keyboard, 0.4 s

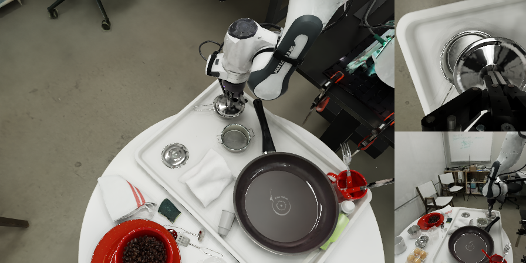R 112 941 588, 0 100 1, 57 0 -82, 2. Camera 1025, 0 89 45, 100 0 0

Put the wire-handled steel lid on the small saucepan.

> a4 f13 w12 x2
